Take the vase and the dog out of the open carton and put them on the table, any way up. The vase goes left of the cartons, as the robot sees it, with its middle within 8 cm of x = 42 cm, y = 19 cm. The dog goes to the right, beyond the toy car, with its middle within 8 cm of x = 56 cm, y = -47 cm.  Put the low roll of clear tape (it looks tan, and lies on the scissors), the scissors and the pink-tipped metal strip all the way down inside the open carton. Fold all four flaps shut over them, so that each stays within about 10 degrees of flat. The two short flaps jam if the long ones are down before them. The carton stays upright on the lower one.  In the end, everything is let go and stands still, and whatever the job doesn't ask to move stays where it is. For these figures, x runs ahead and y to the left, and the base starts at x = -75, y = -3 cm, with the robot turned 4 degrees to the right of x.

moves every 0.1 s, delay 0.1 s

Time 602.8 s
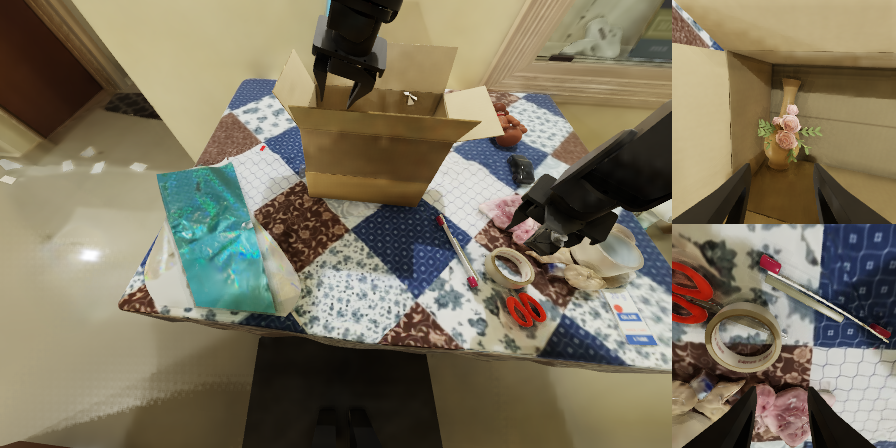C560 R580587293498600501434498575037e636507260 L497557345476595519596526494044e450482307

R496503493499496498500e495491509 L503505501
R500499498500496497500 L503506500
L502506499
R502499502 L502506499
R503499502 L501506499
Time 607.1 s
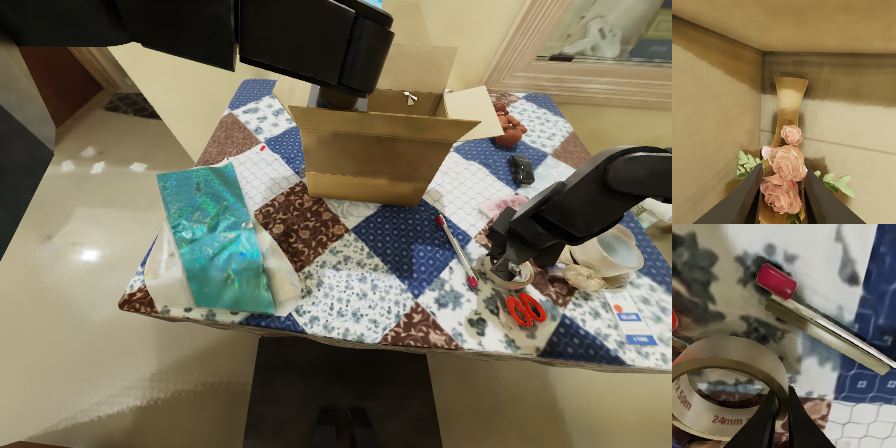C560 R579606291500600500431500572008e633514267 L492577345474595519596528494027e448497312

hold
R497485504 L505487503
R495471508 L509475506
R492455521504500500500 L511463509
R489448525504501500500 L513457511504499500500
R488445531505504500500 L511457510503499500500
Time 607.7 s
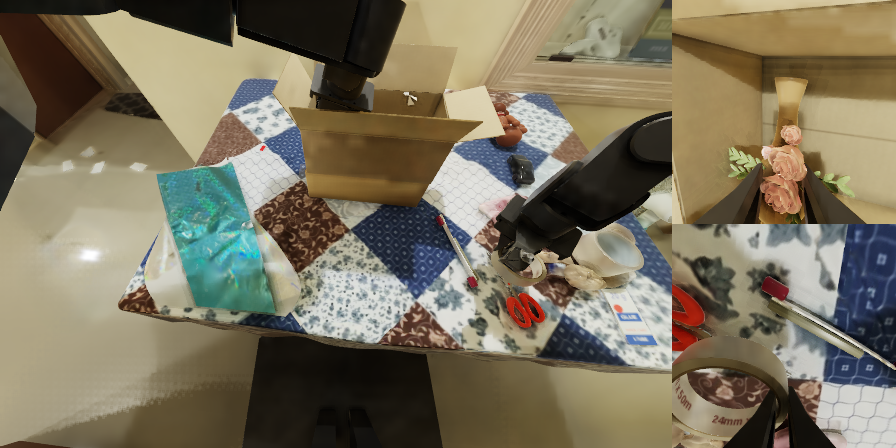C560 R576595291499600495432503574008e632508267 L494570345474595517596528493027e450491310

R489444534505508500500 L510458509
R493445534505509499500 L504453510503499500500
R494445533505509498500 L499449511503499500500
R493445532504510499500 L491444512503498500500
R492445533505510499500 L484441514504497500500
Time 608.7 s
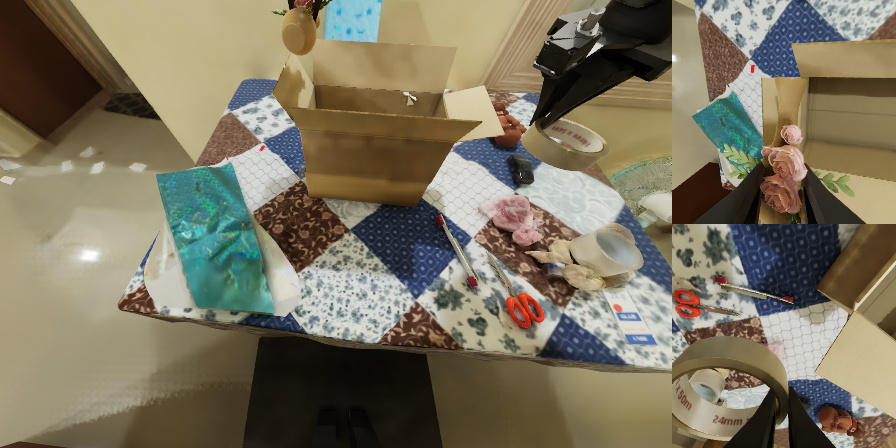C560 R564545315499600500455500590008e617475272 L483529351478596517597524491027e441464295

R496476518503506500500e492493502 L478490501499501492500
R492479521504506500500e491496507 L481496500500502492500
R482480525503507502500 L479502499499504491500
R478477529503509501500 L467505499498503489500
R487483522503506500500 L475506500498501493500
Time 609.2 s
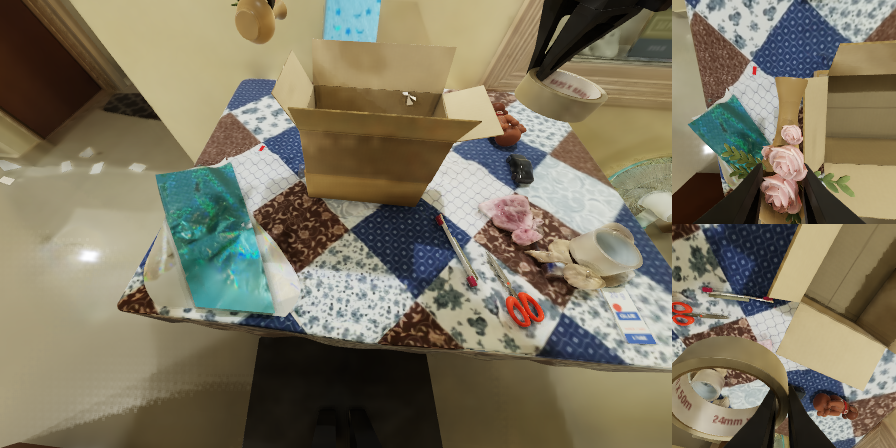C560 R556534325498600502468498595008e608469276 L467528352494599516599508486027e420467291

R487486522504506501500e489498509 L483514500499500493500
R482489526504509502500e487502513 L489521501500502492500
R473490530503508503500 L482529499497502490500
R481493520502504502500 L485520499497500493500
R482494522503506502500 L493519501500499494500
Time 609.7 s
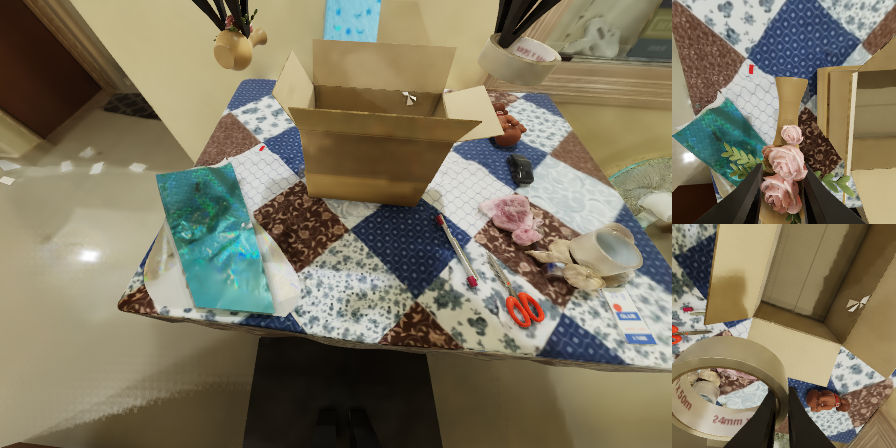C560 R547531335498600506478494597008e598467283 L457539353505599512599497485027e407477290

R478497526503508503500 L501525502501500494500
R471499529503508502500 L500536499498501493500
R479498519502505502500 L498527498498500495500
R485507515502506501500e492510512 L499522500499499495500e487528504
R486518517502510501500e494516515 L502524503501500494500e486533504
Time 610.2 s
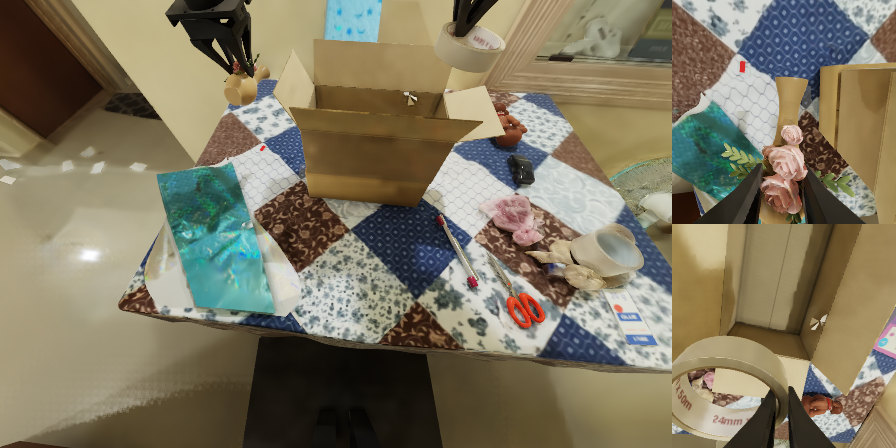C560 R538532345497599510492490599008e590468290 L457550354512598514598490484027e402487292

R482528516500510501500 L502537501499500492500
R486532509499508499500 L498539500499500494500
R493531503500506498500 L498532503500499494500
R499535498499506498500e505522511 L499530504500499493500
R500527495498503498500e506520509 L498521503500498495500e492527500
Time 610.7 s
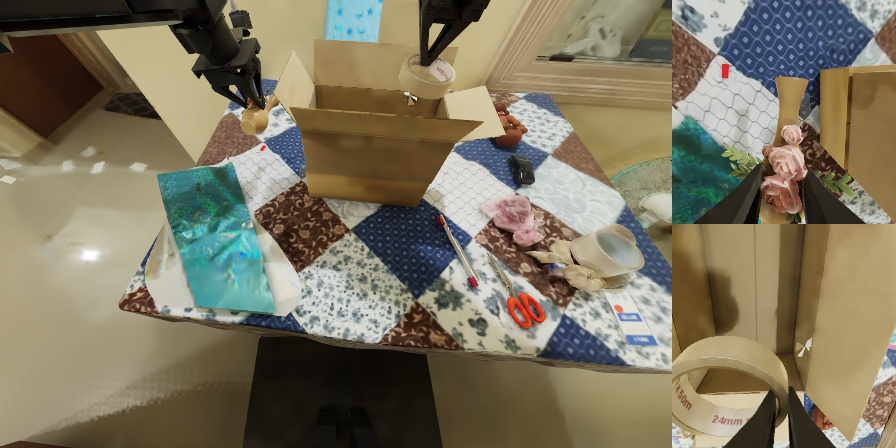C560 R534546351499599510507490599008e587475296 L458567354521597513597481482027e398499293

R498527493497501501500 L494522505499497496500e492529499
R501526497500502501500 L496524508501498493500
R502532496500502500500 L494533508500497494500
R503527493 L491523506499496496500
R504526494e511523505 L493521507500496497500
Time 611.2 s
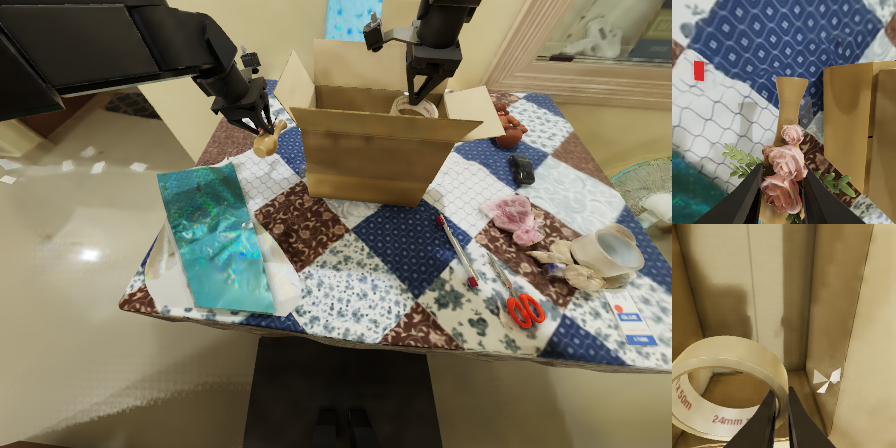C560 R534563348501600507512493599008e589485300 L458583354529595510595473482027e396513294

R505525497e513525504 L495521508502497497500
R503529494 L495526505500498498500
R502522494 L495524504
R500510497 L495514507500497499500e500515500
R502509498 L496511506e500514499
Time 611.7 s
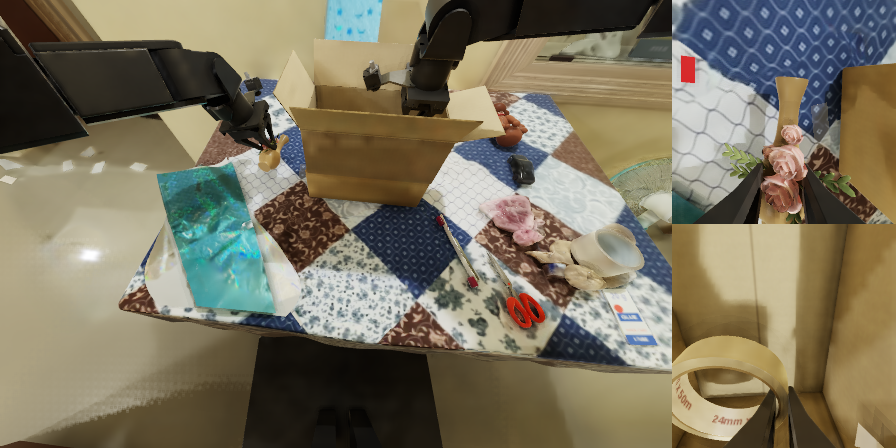C560 R535573347501600507512493599008e591494302 L457593355532594512594470483027e395519294

R503510498e508513500 L500510505
R504510498e509514500 L499508505
R501508497 L500506506
R500504499 L501506506
R499503500 L501507505
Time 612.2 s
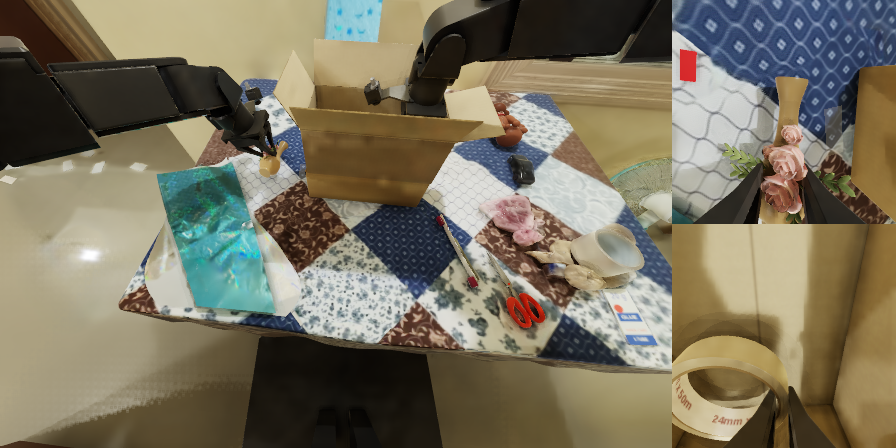C560 R536579346502600507512493599008e593498303 L456597355533594511594469485027e395523294

R500505499 L502507505
R501505499 L502506505
L502503505
L501501504
R500498500 L501500504
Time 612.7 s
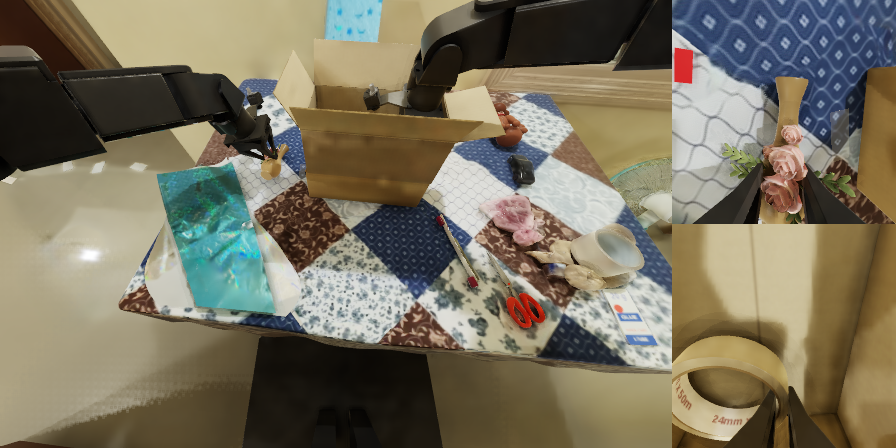C560 R536581346502600507512493599008e593499303 L456599355533594511594469485027e396524294

R500498500 L501500504
R500498500501500501520 L501500504501500500525
R500498500501500501520 L501500504501500500525
R500499500500500500514 L501500504501499500518
L501501503
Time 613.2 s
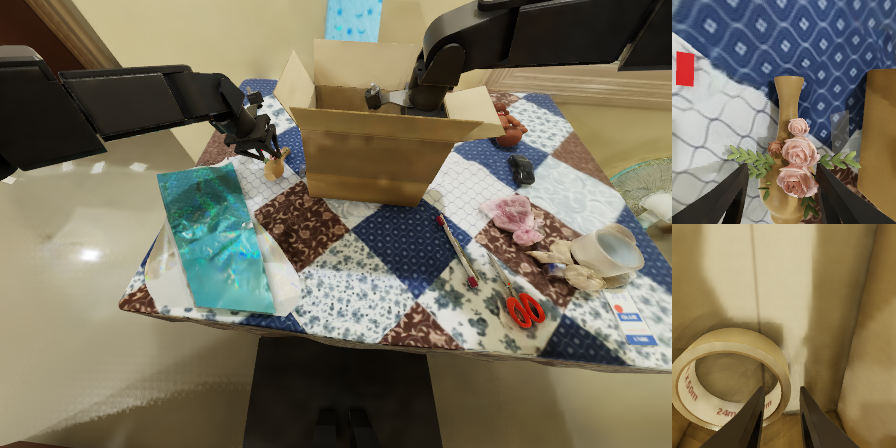C560 R537581346501600507512492599026e594499303 L456599356533594512594469484049e396524294

hold
hold
hold
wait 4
R500485500 L499489499
R500471500 L498479499
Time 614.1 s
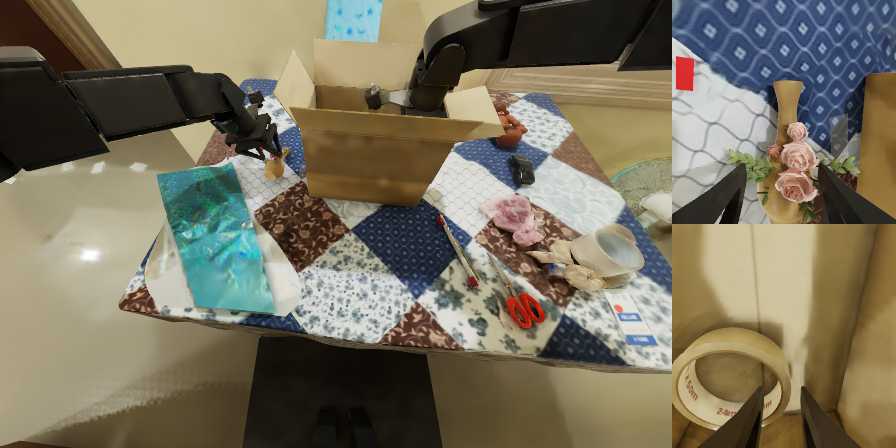C560 R537580346501600507512493599026e594498302 L456599356532594512594470485051e396524294

R498451504 L497467499
R498439505503500501500 L497456501
R506442497502503501500 L493452502
R514450488500507501500 L492454502502502499500
R523469479501510502500 L490464508503504499494e491489492
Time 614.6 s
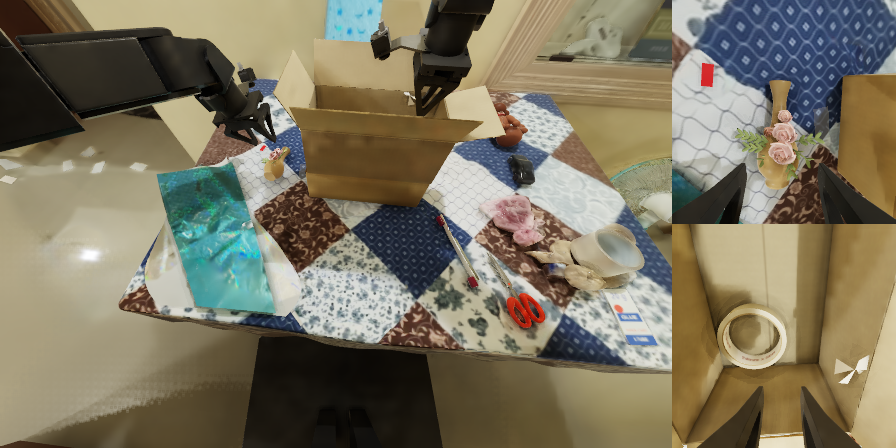C560 R538558345501600506515494599026e596487297 L455586357532594512594470485051e394518293

R524483474503511502500e528479469 L488473513505505498494e493495493
R524492469502509502500e528483469 L486481516504503498488
R527493468502509500505 L478487516503502499488
R526494468502510502500 L477486519505503499488
R526495467501510502500 L477483519506503499488
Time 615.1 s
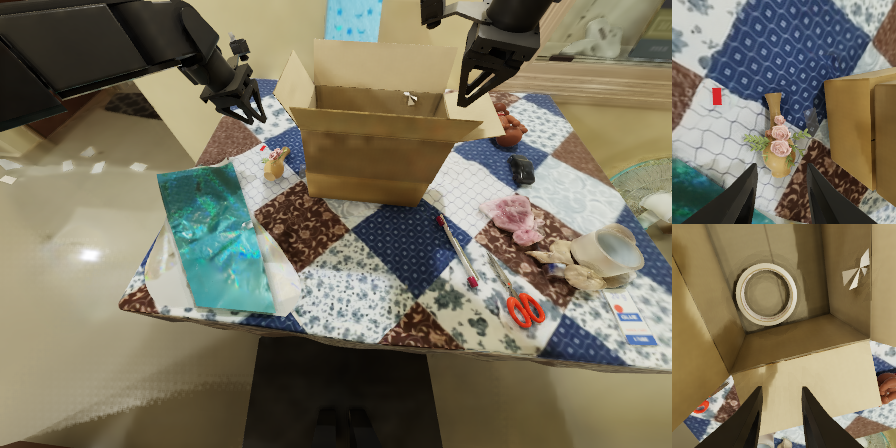C560 R549550334499599511536490593029e610480283 L453577361537592512590468472033e393515292

R524495468501510502500 L477482518506503499488
R524496468502511501500 L478482517506504499488
R523497469502510501500 L479484515506504499488
R522501468502510502500 L481483510507504499490
R522506468502512502500 L483481506507505499493
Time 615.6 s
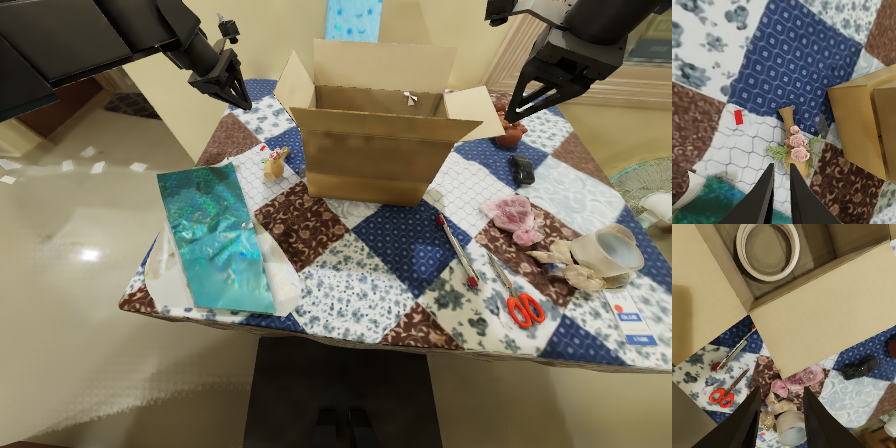C560 R562547320498599516558489581030e624482266 L447573368541590515585469457005e392515291

R519508471501509502500 L485482503506504498495
R516511471498508501500 L485481502506504498500
R517515471496511501500 L486481499506506499500
R514515473496509501500e515518481 L486482500506504499500
R512519473495509501500e513520484 L488481499506504499504
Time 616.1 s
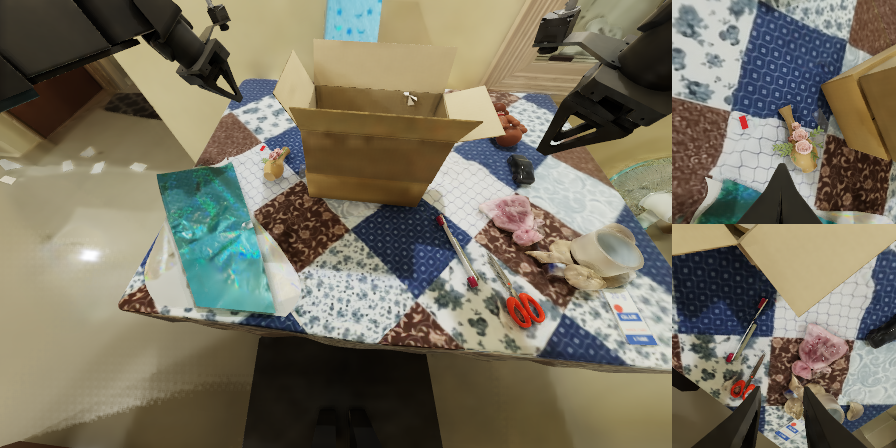C560 R571551309498599514572492569030e632487255 L445568367546587517578470445000e390514289

R510525474495510502500 L489481497506506499500
R510527473494509501500 L490481497506505499500
R509529473493509501500 L491481497506505499500
R508533473493509501500 L493482495507506498500
R509534472493510501500 L494482495507506498500
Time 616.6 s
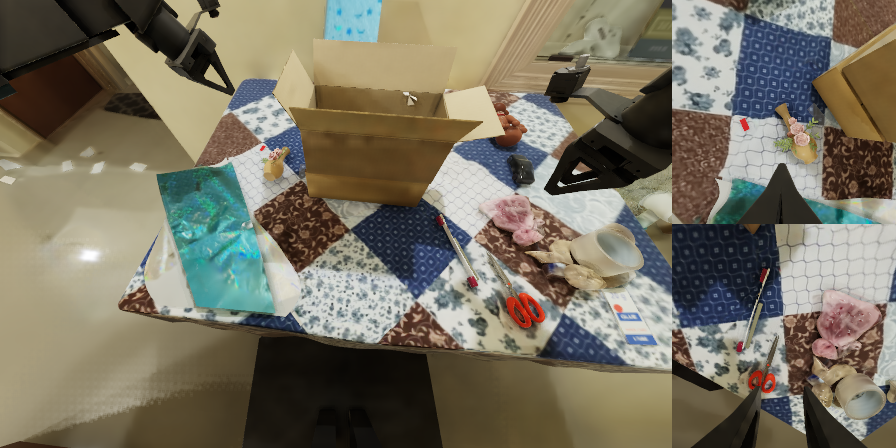C560 R577563298498600506585498553030e638496248 L443563365550584518569474433000e387513286

R509534471492510501500e508523489 L499482491506506499500
R508534472492510501500e508524489 L505480488506506499500
R507532472493510502500 L512478483507508498500e490499488
R507527476495509502500 L512480483506508499500e491500489
R506525478495508501500 L510485484504506498500
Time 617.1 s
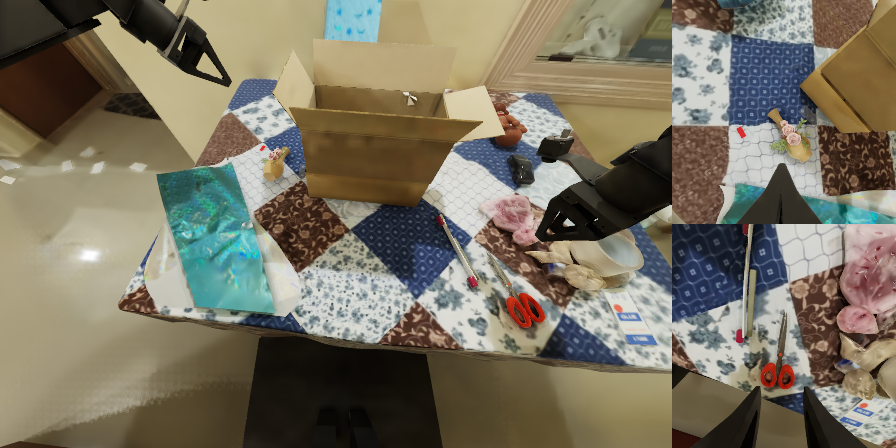C560 R582578287496600498593505536030e641504244 L447555361555581521561479424000e384513283

R506524478494507501500 L508494486503505499500
R503519481495505501500 L505495487503504500500
R504515485496504500500 L503496489502503500500
R502513486496503501500e502510494 L504496489502503500500
R502511487497503501500e503510493 L503495490502503500500
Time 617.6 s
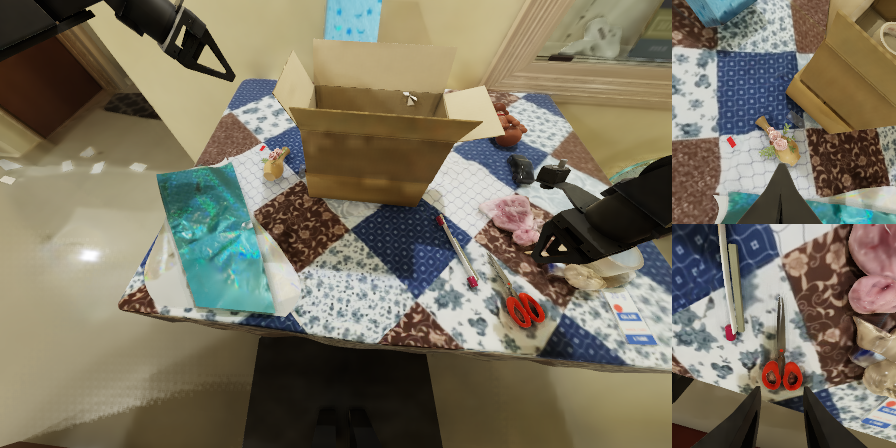C560 R584585282495600493596507527030e642507242 L450553358557580521556481420000e383513282

R502508491498503501500 L503495490501503500500
R501505494499502500500 L502495492501502500500
R501506493499502500500 L503495492502502499500
R501507492498502500500 L503494491502503499500
R501507491498502501500 L501495492
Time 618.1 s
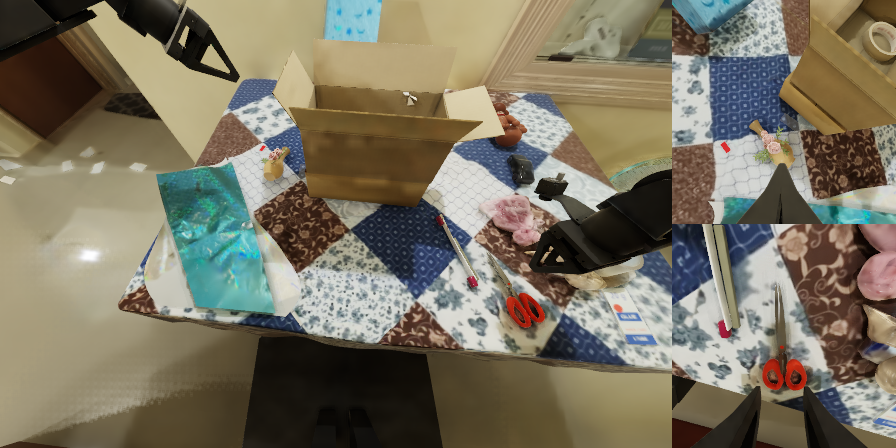C560 R585588279494599491597508523030e642509241 L453552355558579520553482417000e383513281

R501506492 L499497494
R501504492 L499496495
R500503494 L498497495
R500503494 L498496496
R500503494 L497496496
R500503494 L497497496
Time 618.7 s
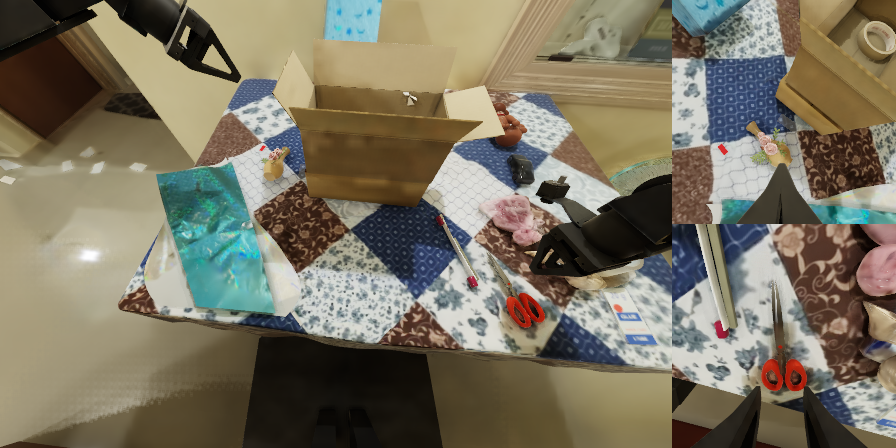C560 R585589278493599491597508521030e642509240 L453552354558579519552482416000e382513281

R500502495 L498497497
R499502497 L500498498
R499501498
hold
hold
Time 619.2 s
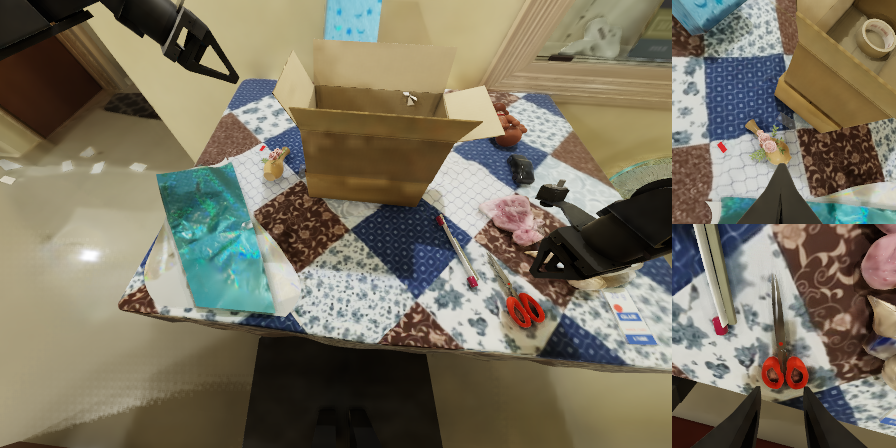C560 R585590277493599490597509521030e642510239 L453552353558579519552482416000e382512280

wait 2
R499510499502497503500
R497520498505493506500
R502526495502496504500
R506525498500500502500
R505522503501500501500
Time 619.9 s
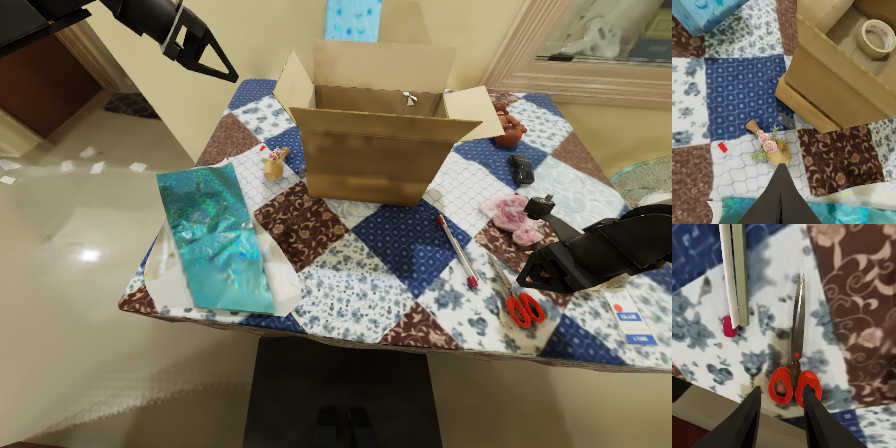C560 R582597275484599494594517529030e643511239 L453552353558579520552482416000e382512280

R506515503
R504512504
R503512505
R503512504e499509507
R504511504e500509504
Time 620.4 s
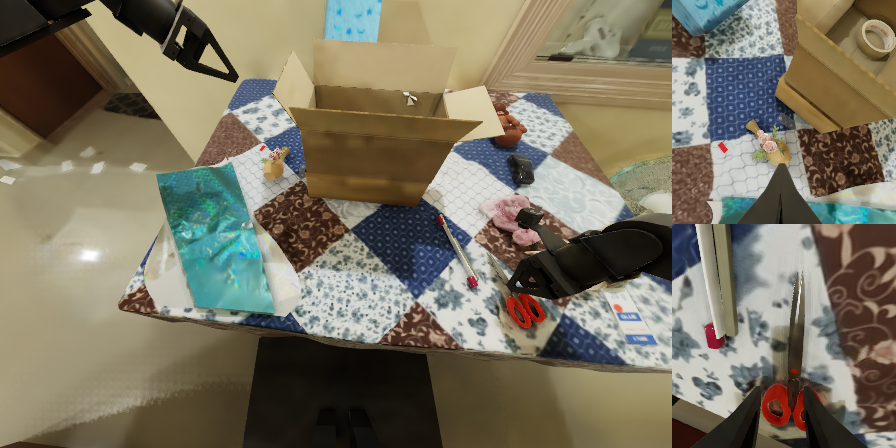C560 R582603274484598493594517529030e642512241 L453551353558579520552483416000e382512280

R503509508
R504507511503500498500
R503508509
R502507507
R503504507
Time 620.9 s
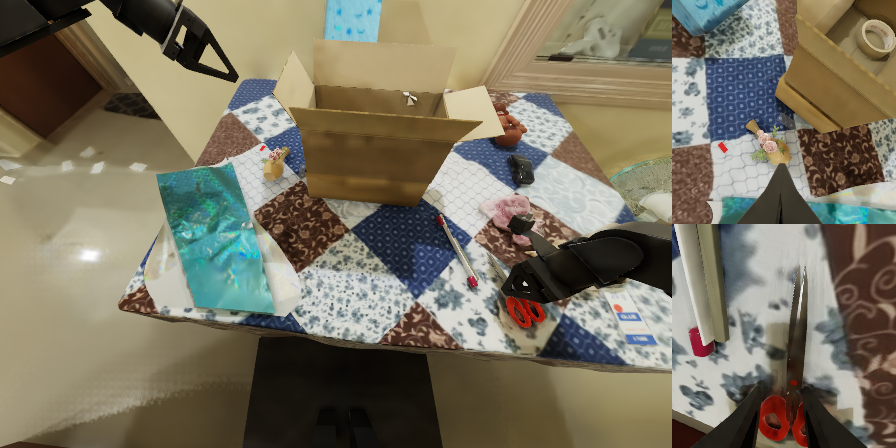C560 R582606274484598494594517530030e642515242 L453551353558579520552483416000e382512280

R504503507
R503502506501501499492
R504502506501501499492
R503502506501500499485
R502502505501500499486
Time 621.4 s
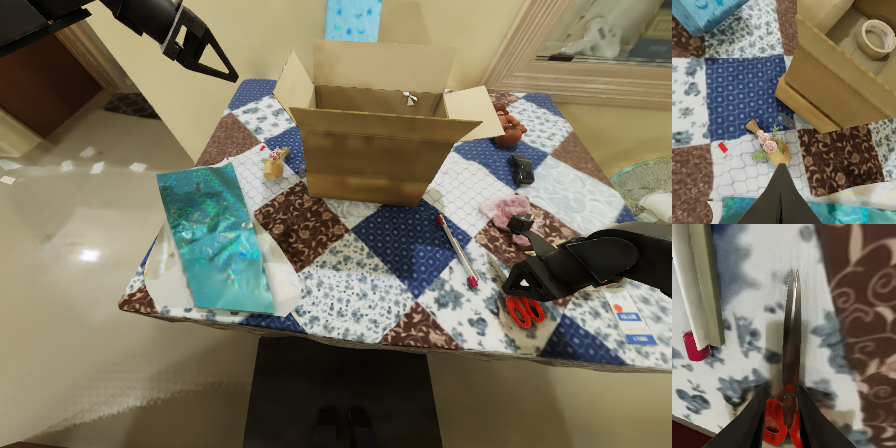C560 R583607274485599494594517529020e642515243 L453551353558579520552483416000e382512280

R501501503501500500488
R500500501500500500492
R502501501500501500492
R501500501500500500495
R502500501
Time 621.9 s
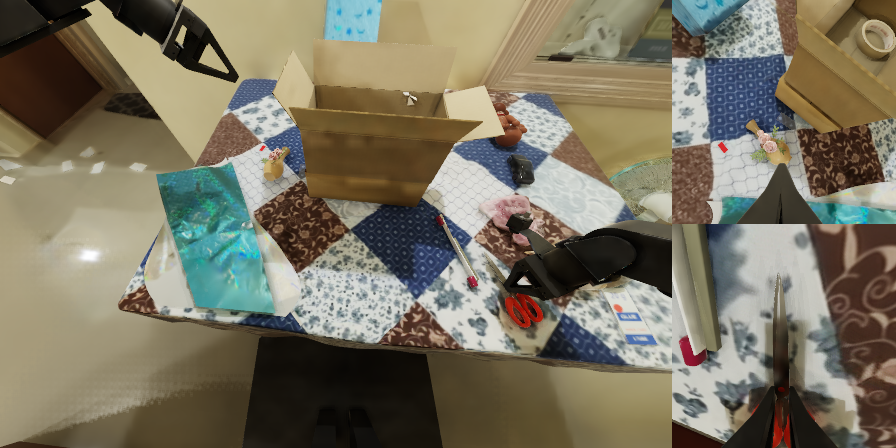C560 R583607275485599494594516530010e642515243 L453551353558579520552483416000e382512280

R501501501
R501500502
R501500501
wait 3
R497485502
R493471505
R483455512503498502491
R475447511504495503491
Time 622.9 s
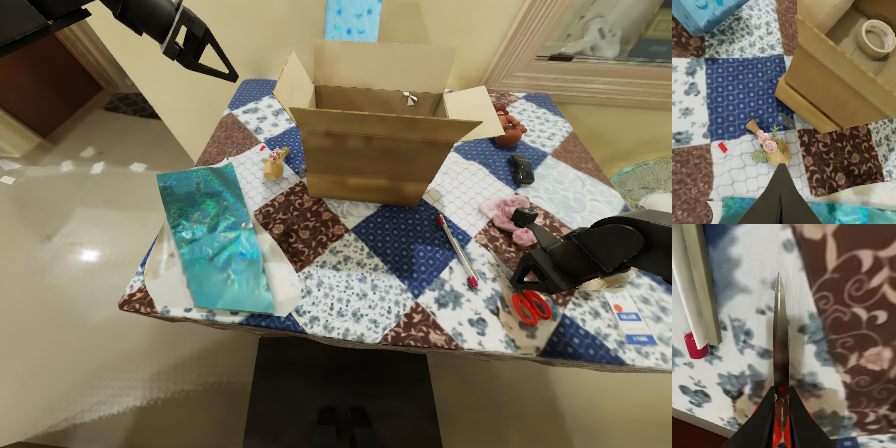C560 R583602277487599491595515528010e642514243 L453551353558579520552483416000e382512280

R467446511505491503491
R461447512505487503491
R456448512505484503491
R458448512505485503491
R460448510505485502491
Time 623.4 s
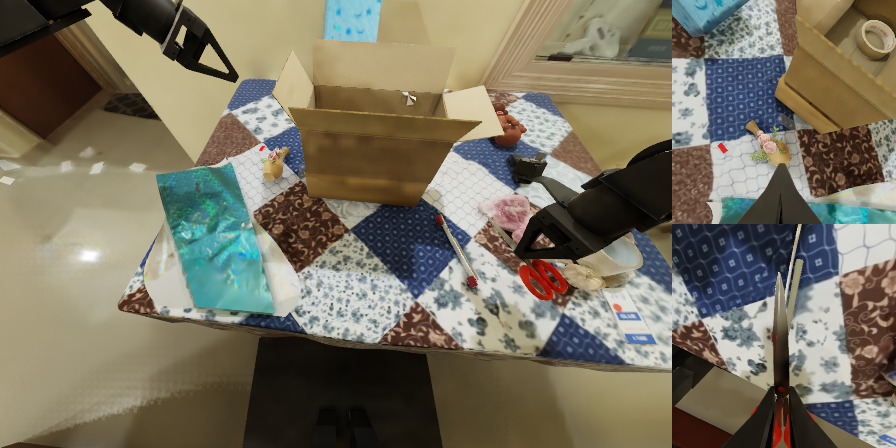C560 R570578282485599491590517540010e640509249 L453551353558579520552483416000e382512280

R462449512506485502491
R462450511505485502491
R464450511505486501491
R464451514505487501491
R465451518505488501491
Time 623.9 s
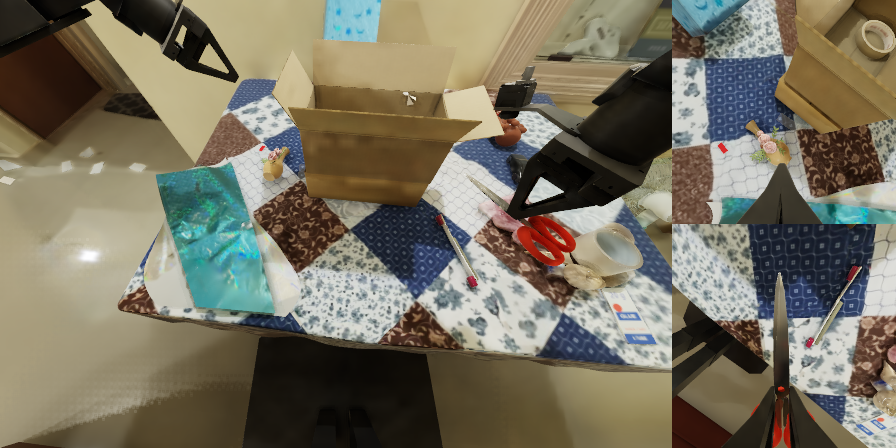C560 R552555287485598491578518560010e631500266 L453551353558579520552482416000e382512280

R464455524505488501491e471463526
R463458529505487502491e468461524
R471470531504490500491
R476482528502492500491
R478486526502491499491
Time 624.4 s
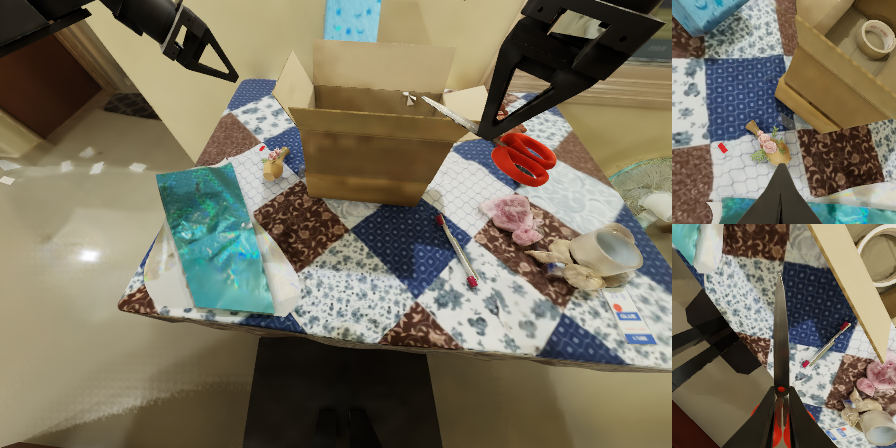C560 R535536299484598493563516576010e618487279 L453551353558579520552482416000e382512280

R486491518502494499491e482479506
R485494520502495500491e481478505
R487493524503493498491
R480493532503492499491
R486497521501496499491
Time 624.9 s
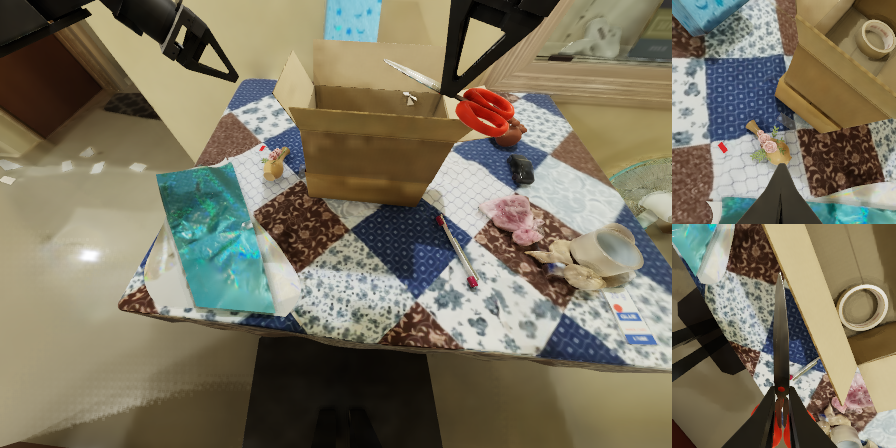C560 R525531312484599495549512586010e607480286 L453551353558579520552482416000e382512280

R487501522501496499491e480486507
R485501525502492499491e475484508
R482497532502493497491
R487494522502496499491
R488499523502496500491
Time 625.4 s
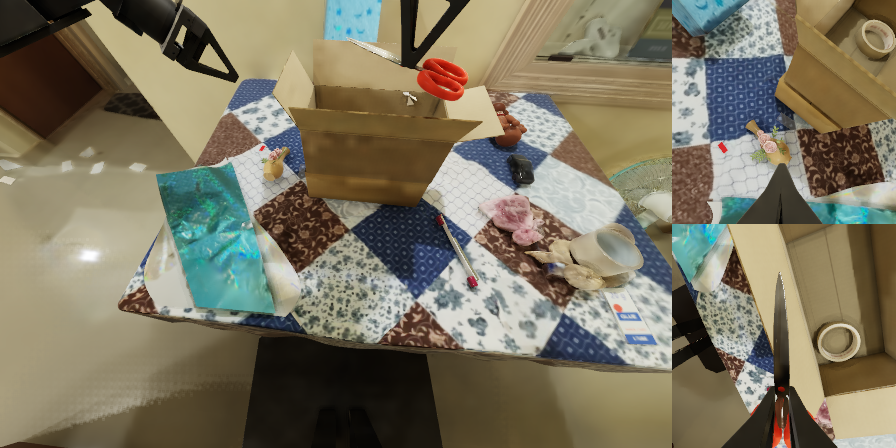C560 R517531322485599495540511591010e596477292 L453551353558579520552482416000e382512280

R486503526502492499491e474491509
R480504532502492499491e464490513
R488502521501496498491
R493507519502496500491
R494520519501492501491e483505510
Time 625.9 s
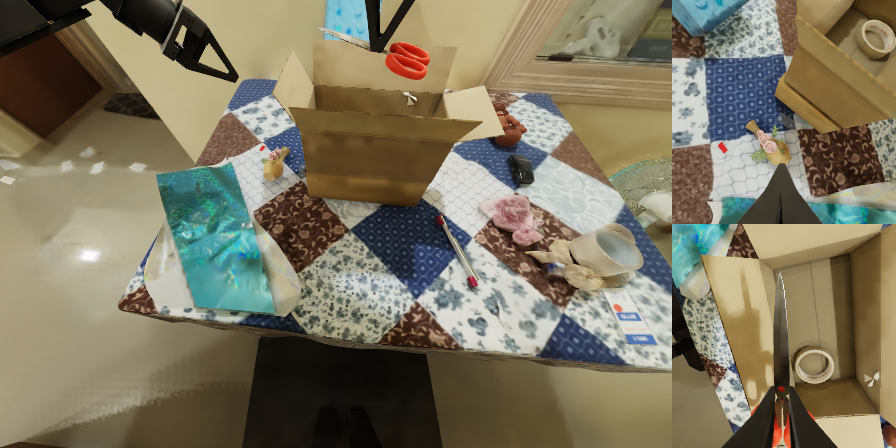C560 R510532334486599496529508595010e585476297 L453551353558579520552482416000e382512280

R491531521499491501491e477510514
R496538514498493498491
R500539509498495500491
R503541504497494500491
R503528502498496499491e493506505
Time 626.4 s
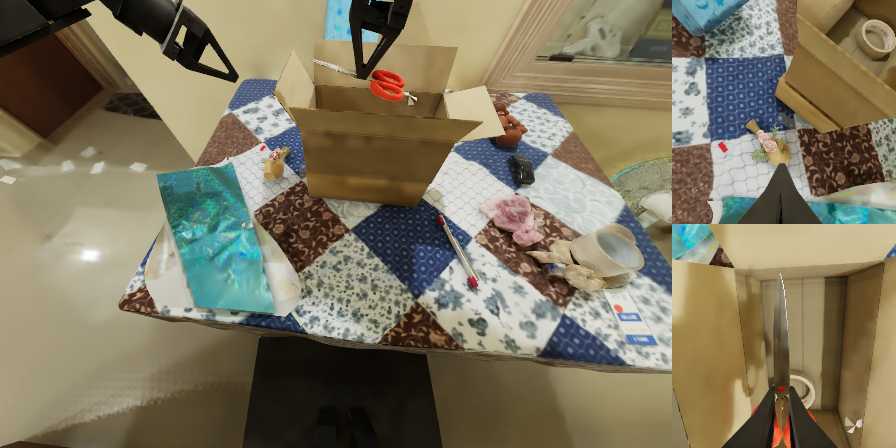C560 R507546341483598493515509598010e579482303 L453551353558579520552482416000e382512280

R501527500499498499491e491503504
R500529499500497499491
R500535499500496499491
R501530497498498498491
R500531495
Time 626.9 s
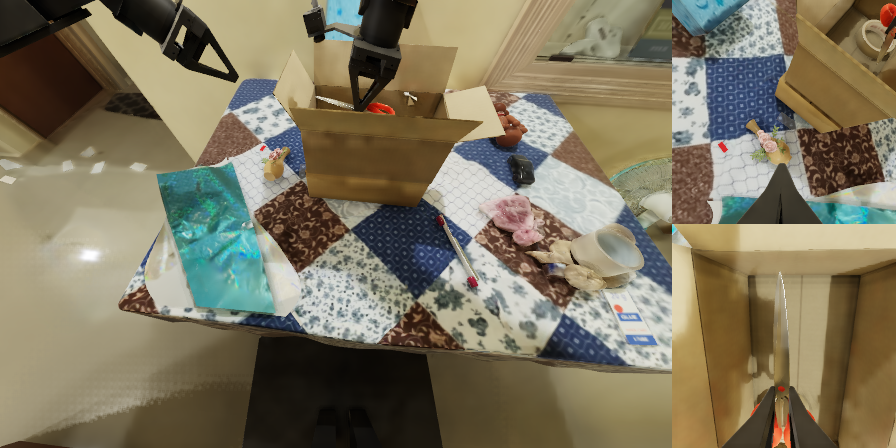C560 R507561342482598491511511599010e577488306 L453551353558579520552482416000e382512280

R497527496
R498530495
R499529493
R499519494e501515504
R499514496e502513503
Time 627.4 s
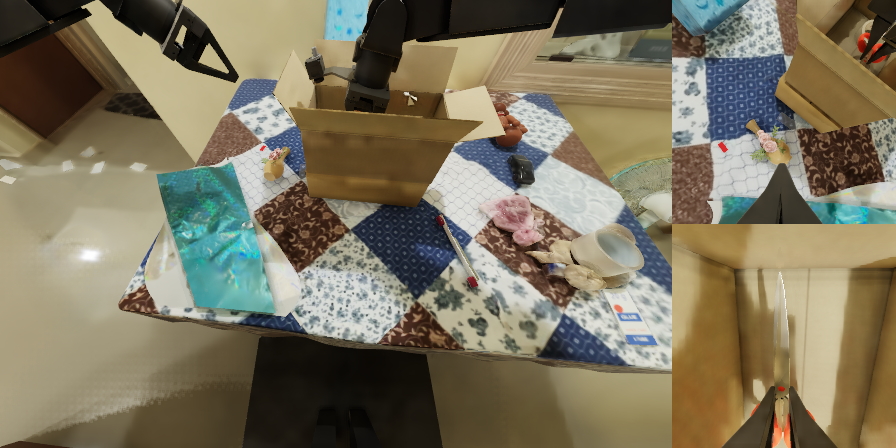C560 R507574342484598491510511599010e575495309 L453551353558579520552482416000e382512280

R497512495
R498510497
R499508498
R499508498
R499509497
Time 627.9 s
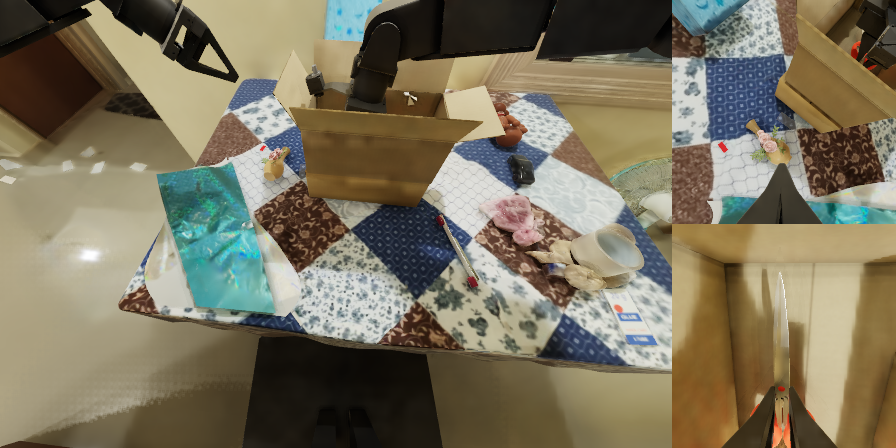C560 R506578341483598491510511599010e575499310 L453551353558579520552482416000e382512280

R499509497
R498508496
R498506497
R499503497
R500502497
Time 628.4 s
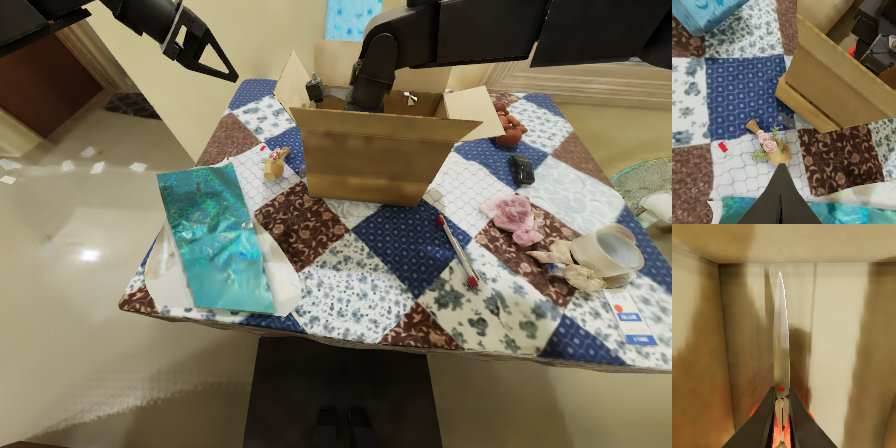C560 R506580341483598491510511599010e575501310 L453551353558579520552482416000e382512280

R500502497
R500502497500499500519
R500502497500499500519
R500502497500499499516
R501502498
R500502498
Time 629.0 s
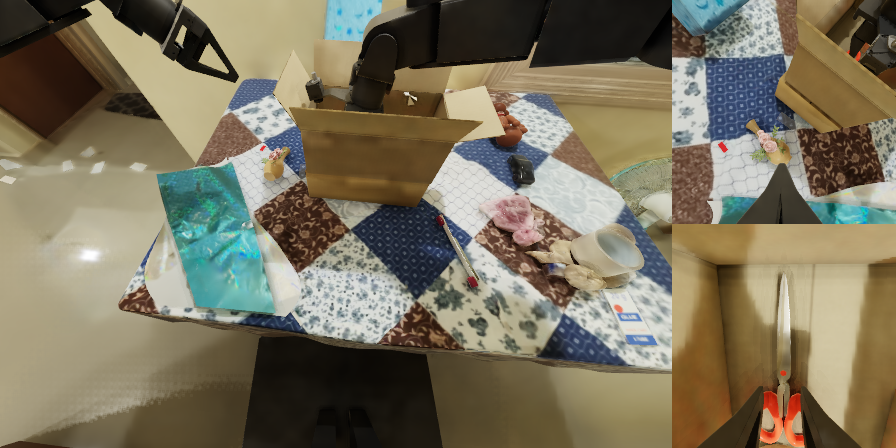C560 R506580341483598491510511599027e575501310 L453551353558579520552482416000e382512280

R499501498
R499501498
R499501498
hold
hold
hold
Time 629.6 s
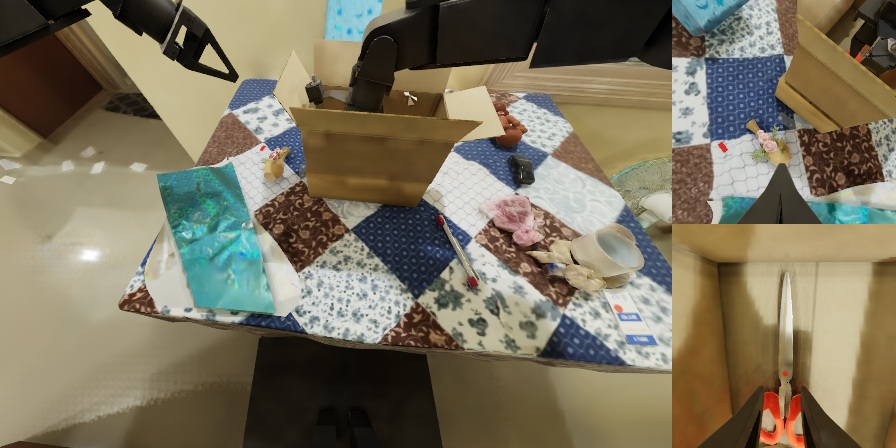C560 R506581341483598491510511599027e575500310 L453551353558579520552482416000e382512280

hold
R500485500
R500470500
R499450502
R500437505502500502500
R505434500503504504500
R514438496504509505500
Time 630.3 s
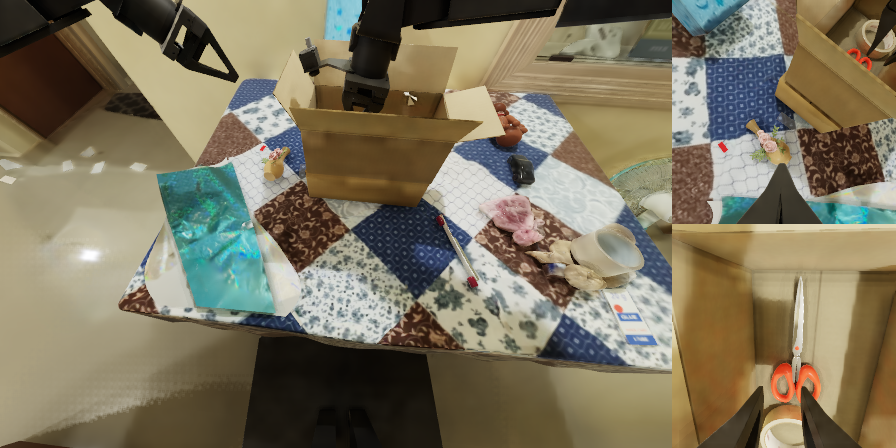C560 R506565339485598489510513599027e577492307 L453551353558579520552482416000e382512280

R524443486503512506500
R527447481503513508500
R528459477503511506500
R527470477502510505500
R524477477501509504500
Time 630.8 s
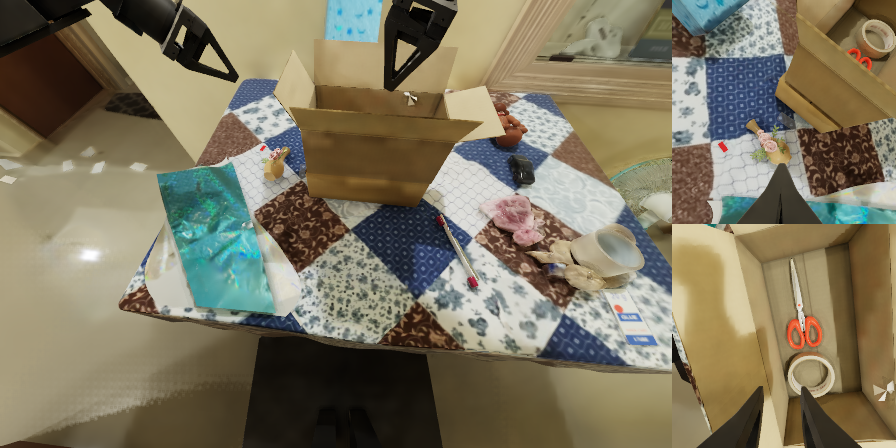C560 R519542332475597498533511594027e596479293 L453551353558579520552482416000e382512280

R527483477500509503500
R529487477499510502500
R530491476499510502500
R531495476499509501507
R532497476499509501507
